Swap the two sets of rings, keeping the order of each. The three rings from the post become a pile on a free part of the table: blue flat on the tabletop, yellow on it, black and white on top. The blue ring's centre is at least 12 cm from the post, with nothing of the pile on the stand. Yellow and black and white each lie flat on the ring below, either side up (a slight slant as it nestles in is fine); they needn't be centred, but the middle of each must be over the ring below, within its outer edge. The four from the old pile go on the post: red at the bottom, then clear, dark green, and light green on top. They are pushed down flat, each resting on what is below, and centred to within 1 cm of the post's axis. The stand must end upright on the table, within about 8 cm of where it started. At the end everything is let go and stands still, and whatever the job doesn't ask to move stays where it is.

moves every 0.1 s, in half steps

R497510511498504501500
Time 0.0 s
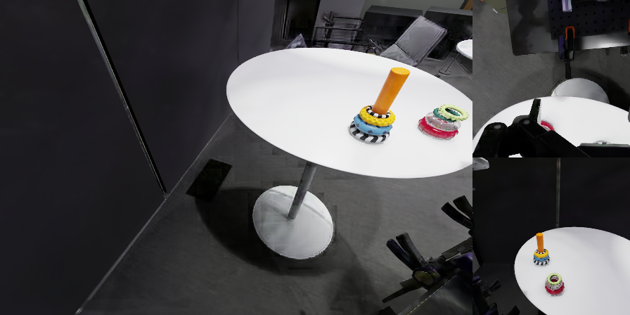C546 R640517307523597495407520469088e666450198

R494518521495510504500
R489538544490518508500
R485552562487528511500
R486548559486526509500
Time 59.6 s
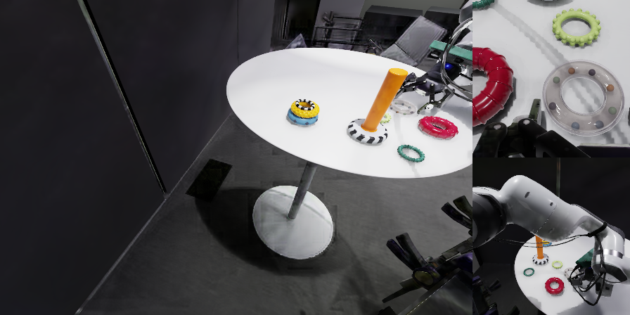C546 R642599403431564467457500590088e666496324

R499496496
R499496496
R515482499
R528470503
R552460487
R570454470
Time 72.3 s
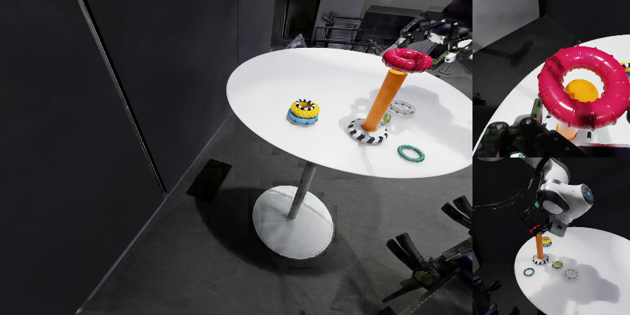C546 R599550372431565468458500591086e649446290

R496564508
R494582508
R494596508
R494590508
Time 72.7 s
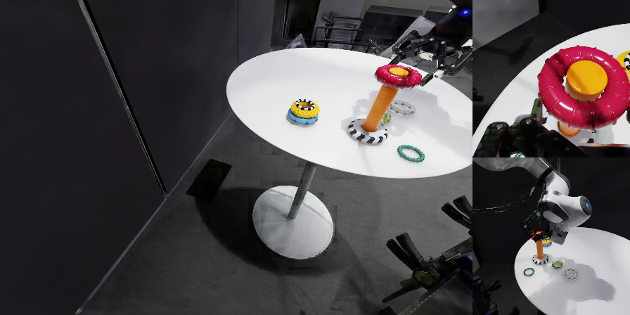C546 R599560372431565468458501591086e649449294

R494596508
R493598511
R493600511
R493598511
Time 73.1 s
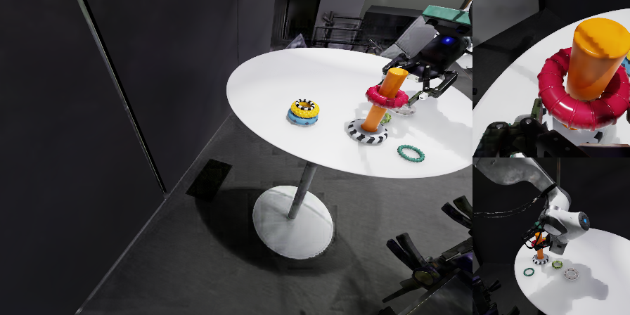C546 R599573371431565467459502591086e649453300

R493592511
R492580513
R492568515
R493554517
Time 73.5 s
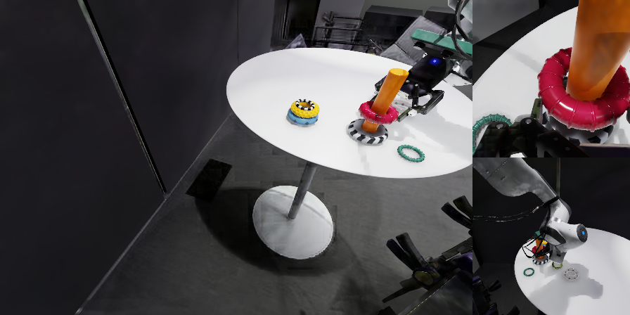C546 R599584371431565467459502591086e648458305

R492546515
R494540513
R494536513
R493534511
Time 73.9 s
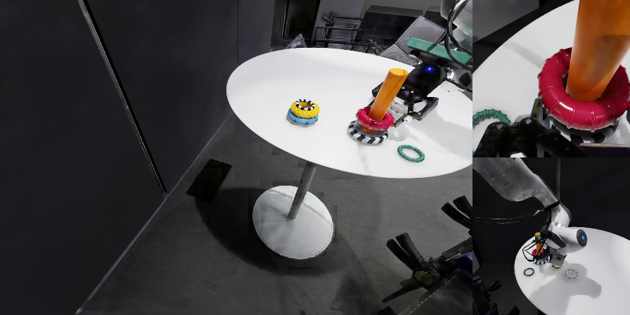C546 R599588371431565467458502591086e648461307

R495532510
R495532510
R495532510
R495528510
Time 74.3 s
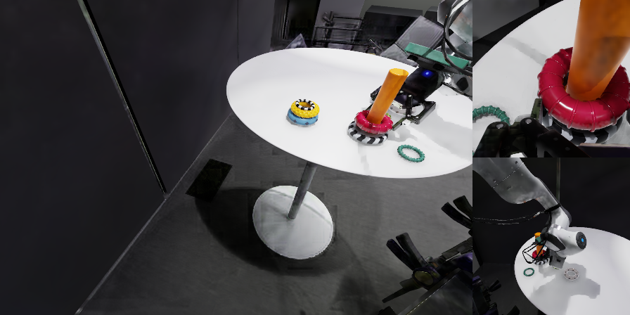C546 R600591371431565467458502591086e648462309

R493522511
R493518511
R494514513
R494514513
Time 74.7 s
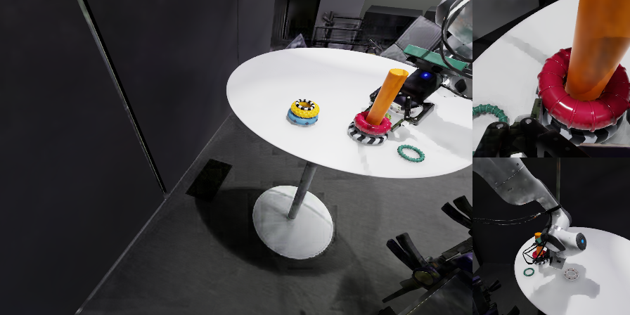C546 R599592371431565467458501591086e648463309

R495512510
R496510506
R499506503
hold
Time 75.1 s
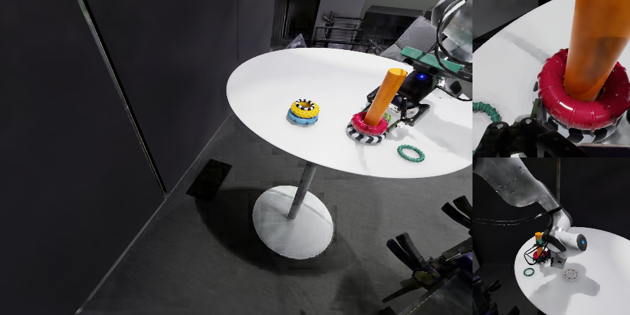C546 R598593372431564467457500590086e648464310

hold
R503502497
R503502497
R503502497
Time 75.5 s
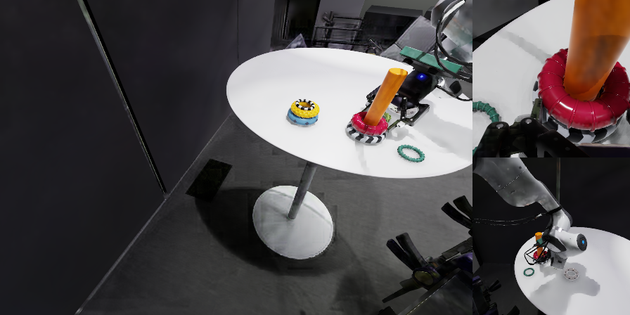C546 R598593373431565468457500590086e647464310

R503500497
R503500497498500501514
R503500497
hold
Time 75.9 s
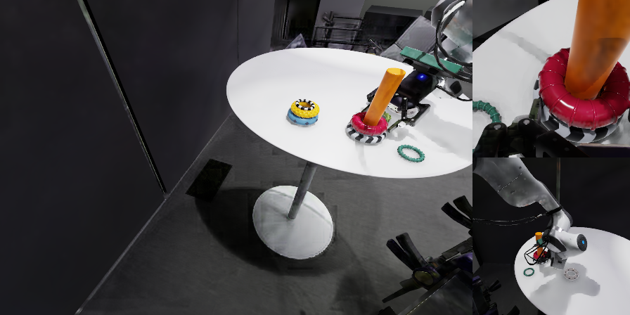C546 R599594372431565467458500591088e647464311

hold
R497496499
R496492499
R496490501
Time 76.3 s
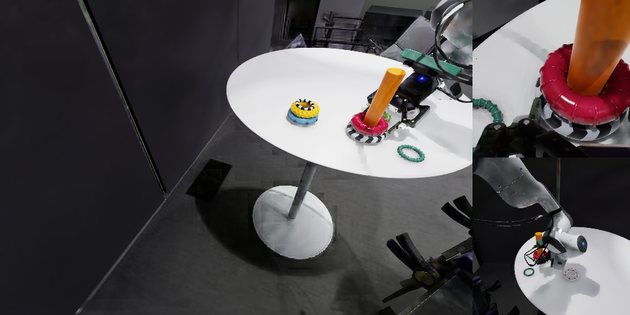C546 R599594372431564467457500590088e647465311

R496492501
R497494499
R497496499
R519488506
R539480516
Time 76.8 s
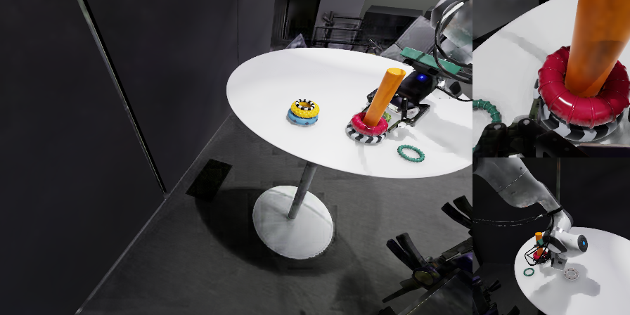C546 R599594373431564467457500590088e648465311

R565472529
R583468535
R593466539
R594472542
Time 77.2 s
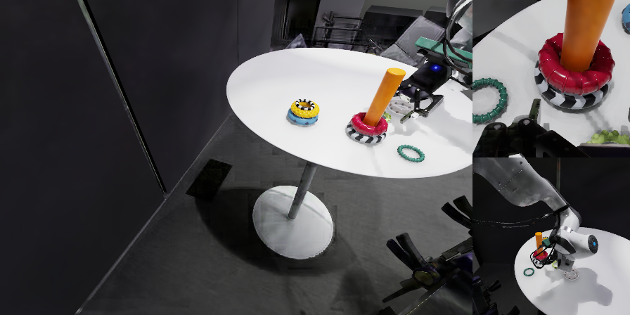C546 R608589378430564468458499591088e651465311

R592478543
R591486546
R569498536
R568508540
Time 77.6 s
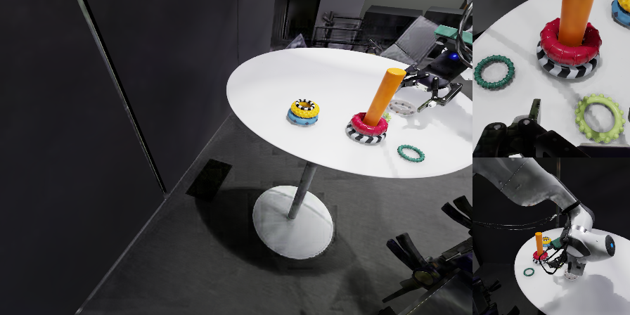C546 R622584384429564469458498591088e656467312

R570514546
R577516554
R566516547
R568524551
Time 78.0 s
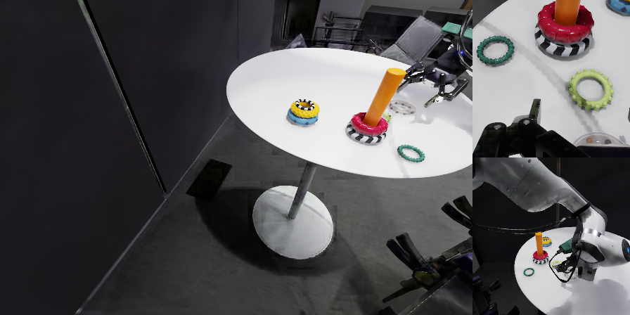C546 R631584391430564469458498591088e660473316

R569532555
R574538564
R562536553
R560544554
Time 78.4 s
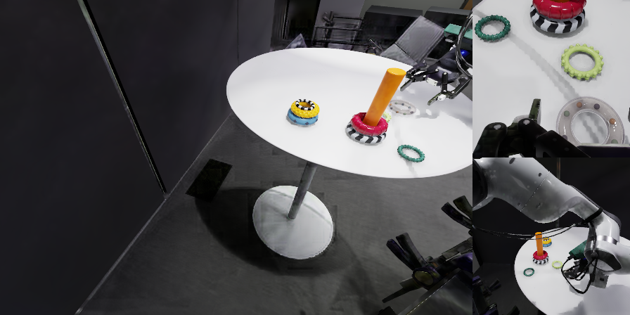C546 R639587398429563468458498591088e664482320

R555550551
R552550548
R533554535
R518556523
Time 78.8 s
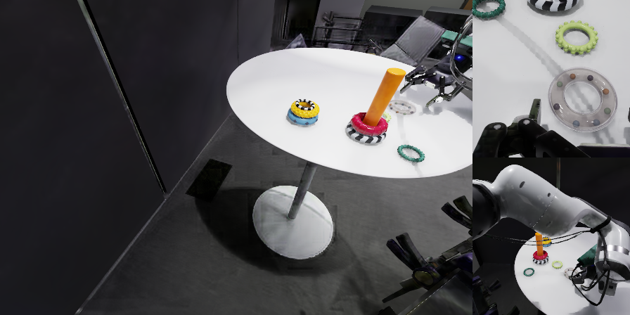C546 R645593404430563468457498590088e667493323

R506552513
R503538508
R497524503
R492514501
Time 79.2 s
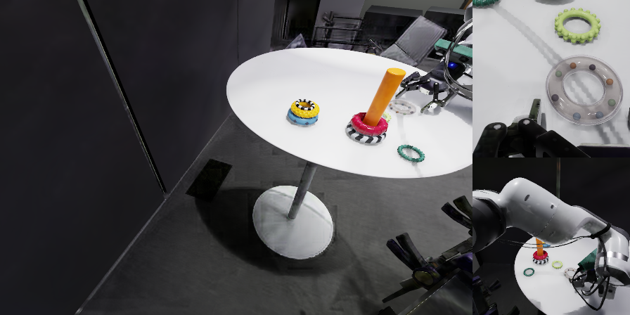C546 R644598404429563467457499590088e667498324

R489508499
R488508496
R487508494
R487508492498502494500
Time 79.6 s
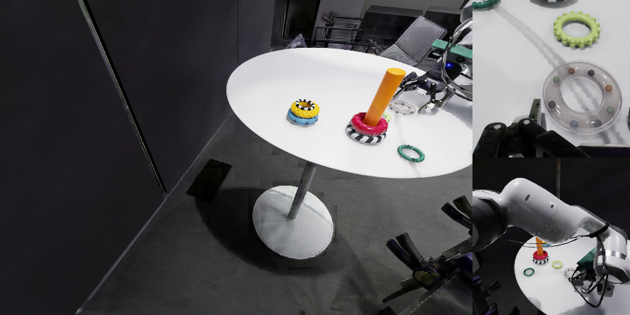C546 R642598404430563466456499590088e666498325

R491508492498504494500
R496506495500504494500
R501504497500504494500
R504502499500506494500
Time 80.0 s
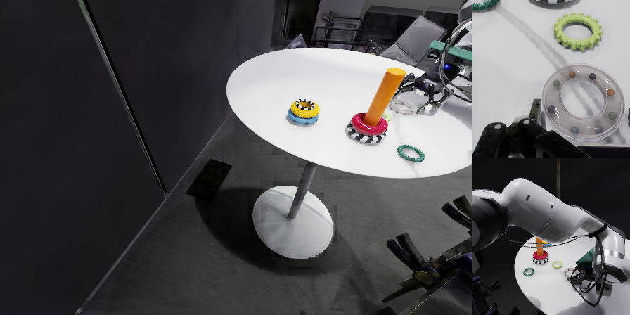C546 R641599403430562466455499589088e666497325

R504502499500506494500
R504502499500506494500
R501500497
R501500496
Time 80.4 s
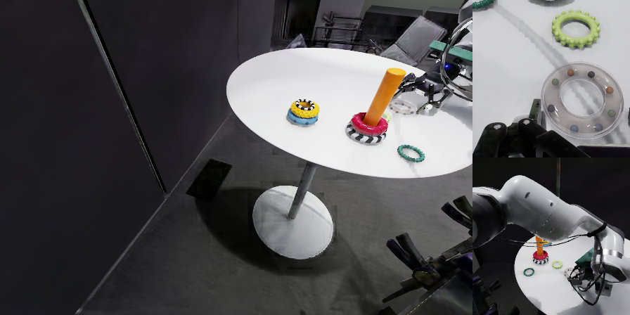C546 R641599403430564467457500590088e665496324

R501500496
hold
hold
hold
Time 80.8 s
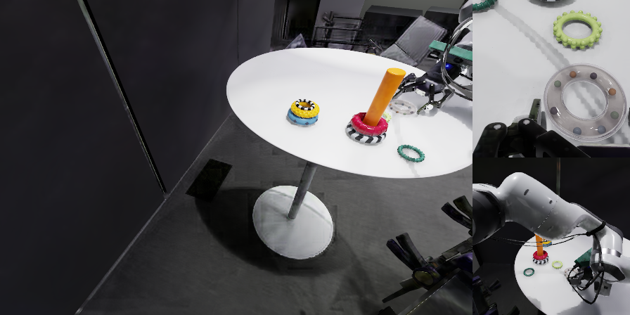C546 R641599403431565467458500591088e665494324

hold
hold
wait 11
R501502502500498500460
R501502502500498500460
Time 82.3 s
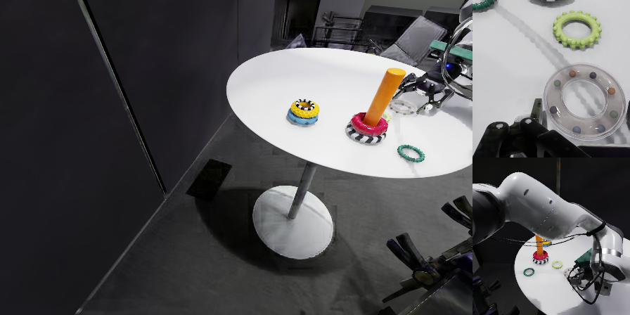C546 R641599403431565468458500591086e665494324

R500502500501498502460
R500504500499500503460
R499504498499500503460
R501504497498500501460
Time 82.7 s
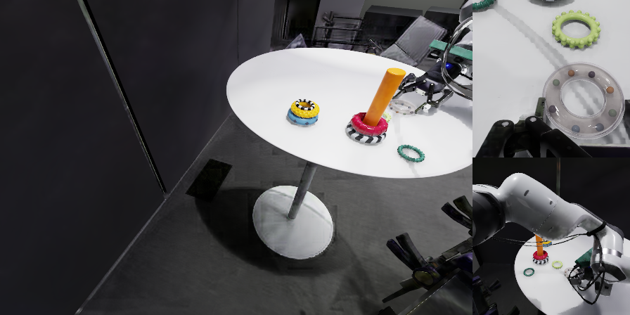C546 R641599403431565468458500591080e666495324

hold
hold
hold
hold
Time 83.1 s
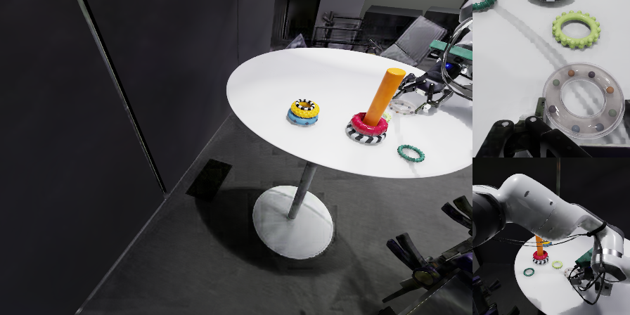C546 R641599403431564467457500590080e666494324

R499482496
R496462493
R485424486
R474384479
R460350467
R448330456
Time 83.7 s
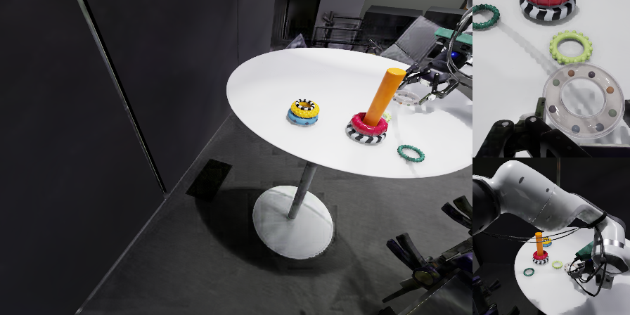C546 R639588403431564467457500590076e665488322

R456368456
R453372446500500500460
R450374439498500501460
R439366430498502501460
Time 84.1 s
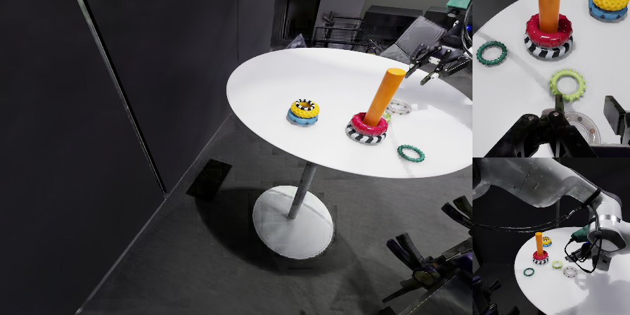C546 R633570400431564467456500590043e662475317

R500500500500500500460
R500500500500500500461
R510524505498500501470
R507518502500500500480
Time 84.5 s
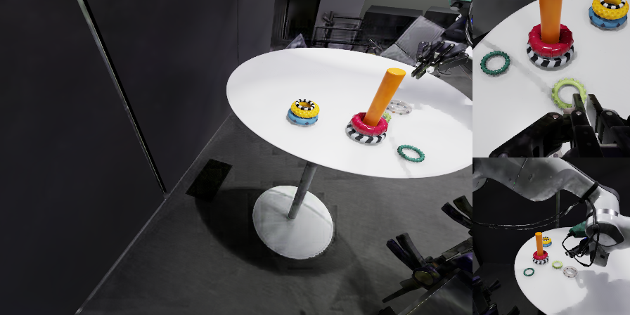C546 R632569399431564466457501590006e661473316

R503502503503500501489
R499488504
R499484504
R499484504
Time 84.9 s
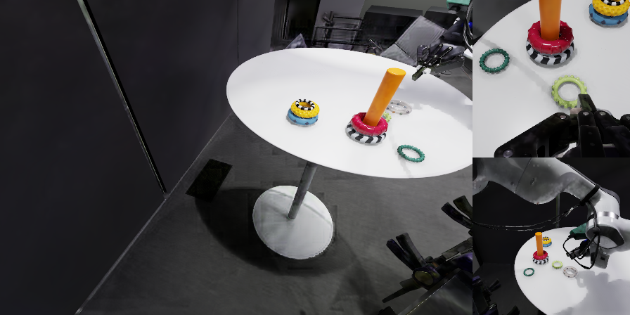C546 R632570399431564466457502590000e661474316

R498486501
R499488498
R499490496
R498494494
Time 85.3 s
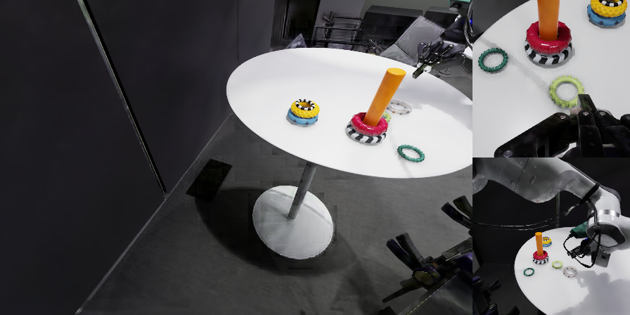C546 R632569400431565467457500590000e661474316

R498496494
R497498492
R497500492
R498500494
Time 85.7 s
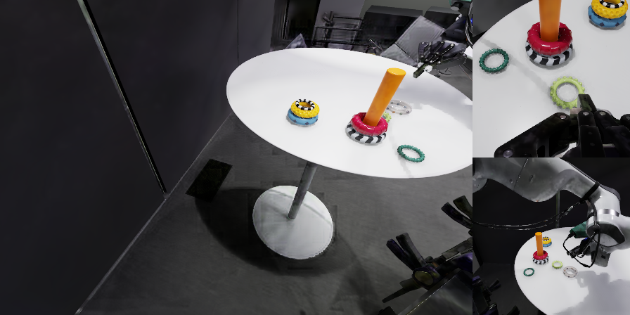C546 R632568399431564467456500590000e661473316

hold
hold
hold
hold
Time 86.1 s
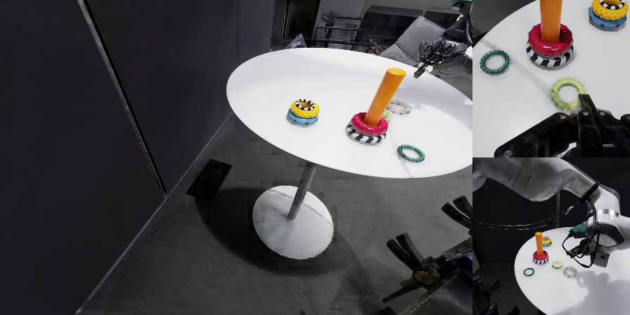C546 R632568399431564467457500590000e661472315

hold
hold
R499502503499500498540
R499502503499500498540
R499502503499500498540
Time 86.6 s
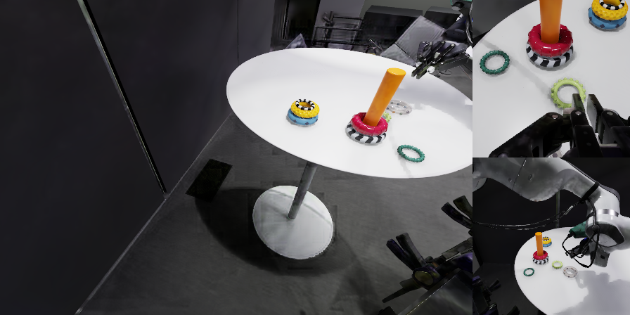C546 R632568399431564467457500590016e661472315

R501502502499500498540
R501502504499500498540
R501502504500500500540
R501502504500500500540
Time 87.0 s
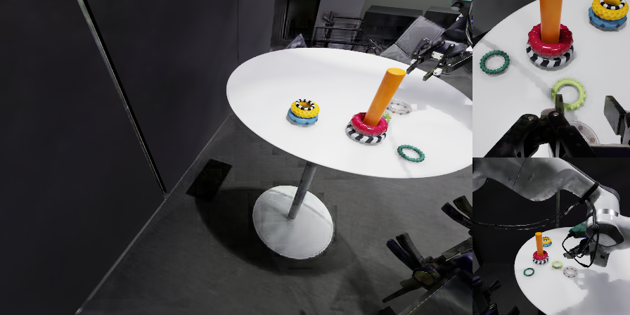C546 R632568399431564467456500590051e661472315

R501502504500500500540
R501502504500500500532
R501502504500500500524
R501502504500500500515
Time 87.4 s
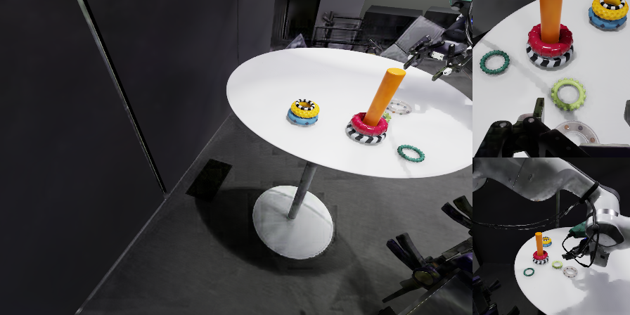C546 R632568399431564467456500590085e661472315

R501502504500500500506
hold
hold
hold
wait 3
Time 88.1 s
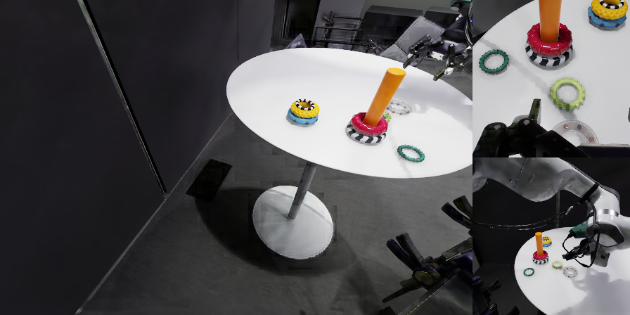C546 R632569399431564467456500590088e661473316

hold
R509514503
R518530509
R528554516
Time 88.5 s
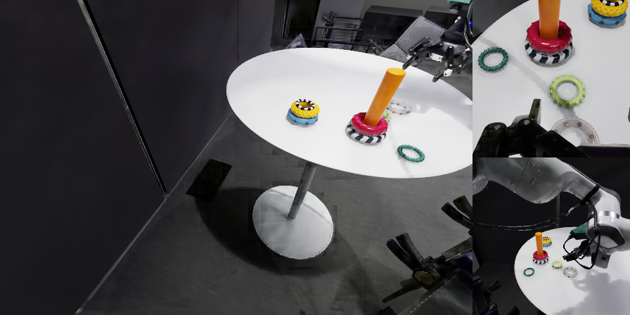C546 R633571400431564467457500590088e661475317

R537574522
R537574522
R537580523
R538582525
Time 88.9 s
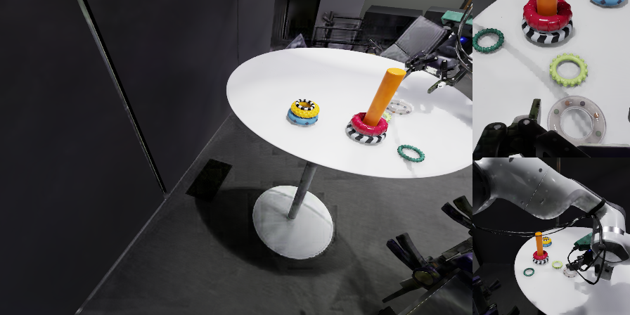C546 R637580402430564467458501591088e664482320

R534572525504496501500
R530572522504496501500
R527566518504496501500
R522554516504494499500
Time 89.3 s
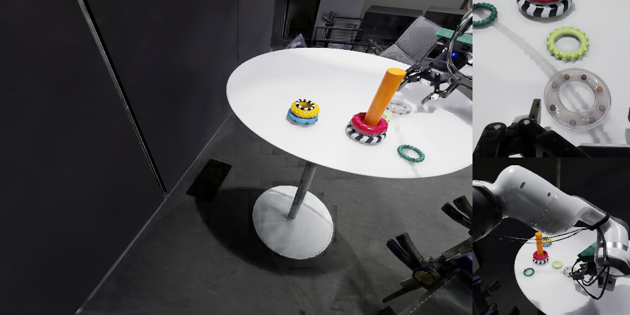C546 R642592405430563468459501591088e666493323

R509546508504494499500
R499538503504494499500
R491532499504494499500
R491522499504496499500
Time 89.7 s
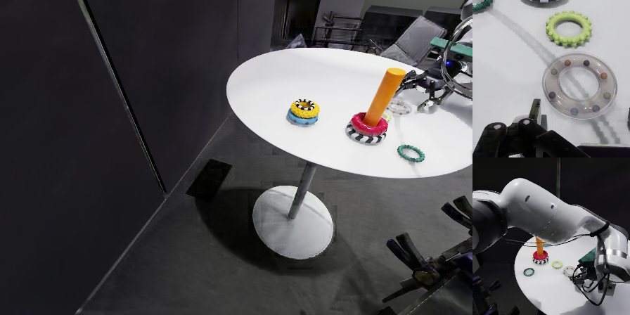C546 R642598406430563468459501591088e667498325

R486512496504496499500
R484506495504496499500
R482502491504496501500
R479502488
